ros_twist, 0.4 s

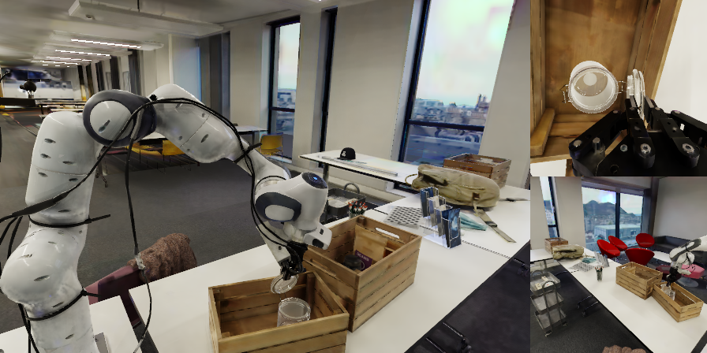R 555 -125 185, 4 30 -95, 15 94 30, 15. Camera 22 -729 705, 57 78 -26, 81 -59 3

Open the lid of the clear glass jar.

twist: {linear: {x: 0.008, y: 0.030, z: -0.007}, angular: {x: -0.46, y: 0.09, z: -0.07}}
gripper: {position: 0.000}
